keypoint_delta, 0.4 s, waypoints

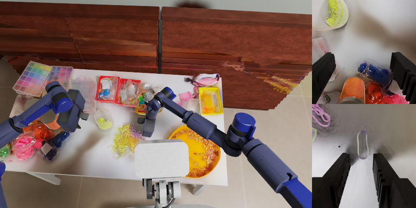R -50 1201 463, -15 99 4, 14 -2 99, 20. L -335 1014 417, 4 100 -1, -18 0 -98, 50. Camera 1216, 0 90 44, 100 0 0

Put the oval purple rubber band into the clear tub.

R482501502498500496499500505 L500500500499500496501500504
